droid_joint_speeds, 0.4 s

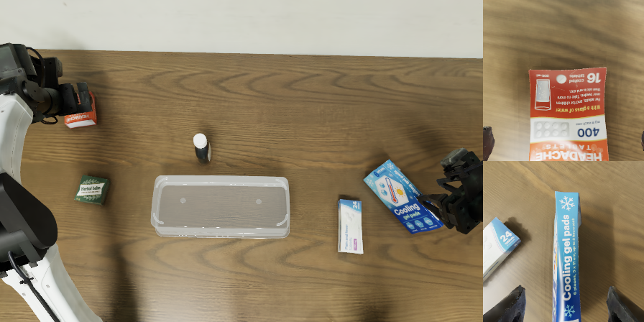R joints -36 95 75 -58 -33 -71, 326 -374 155, 45 35 -82, 61 -79 0, 53. L joints 20 137 119 -42 4 6, 551 444 75, 47 11 -87, 22 -97 0, 94. Camera 160 4 765, 34 1 -94, 3 -100 0

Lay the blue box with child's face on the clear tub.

[0.00, 0.01, 0.01, -0.01, 0.01, 0.01, 0.43, 0.00, -0.01, -0.03, 0.02, 0.01, 0.01, 0.00]
